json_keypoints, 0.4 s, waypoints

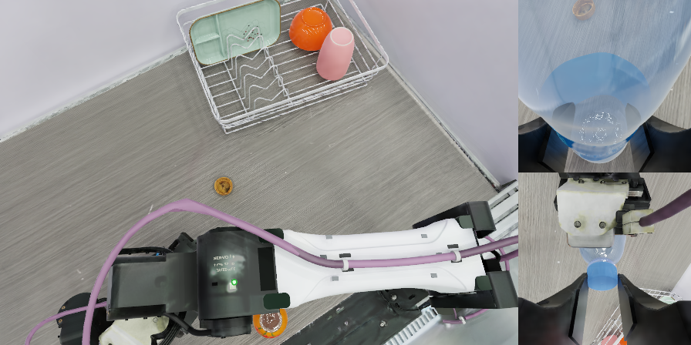R 238 76 213, 24 35 -90, 89 29 35, 31. L 282 117 57, 37 -86 -36, -91 -26 -31, 54. Camera 142 8 758, 28 -18 -94, -53 -85 0
{"right": {"points": [209.1, 34.0, 321.8, 215.8, 68.8, 204.4, 260.9, 83.3, 222.1]}, "left": {"points": [238.5, 219.5, 100.5, 248.5, 107.3, 45.2, 316.1, 126.2, 68.4]}}

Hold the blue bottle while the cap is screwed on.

{"right": {"points": [217.4, 35.5, 315.0, 235.4, 82.3, 205.5, 253.4, 73.6, 206.5]}, "left": {"points": [239.5, 218.8, 101.9, 268.0, 111.4, 53.4, 298.6, 119.9, 64.1]}}
